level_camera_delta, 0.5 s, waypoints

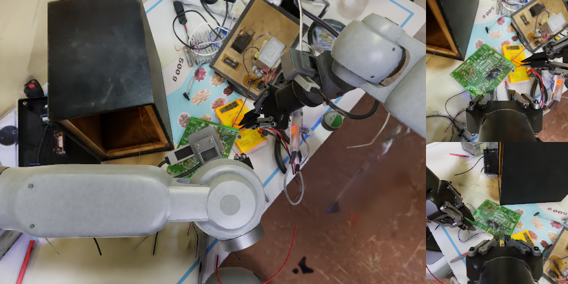R 63 637 257, -56 82 -6, -12 -2 99, 9. L 34 656 177, 7 91 40, 91 -22 34, 32. Camera 754, 0 94 33, 100 0 0

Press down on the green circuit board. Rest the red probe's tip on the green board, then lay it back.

R473511500499495498498 L524520501497492500499
